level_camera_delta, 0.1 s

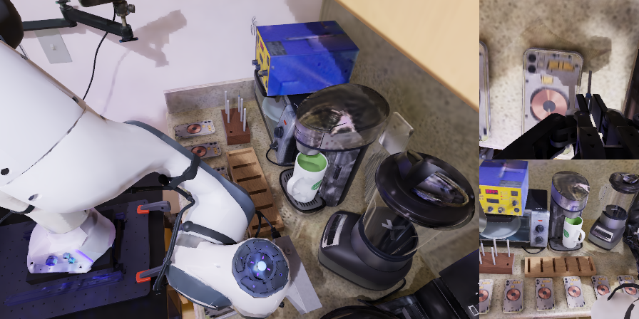R 24 691 183, 0 99 13, 32 13 -94, 8. Camera 749, 0 75 66, 100 0 0

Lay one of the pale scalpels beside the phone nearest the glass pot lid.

R505528486485508501492
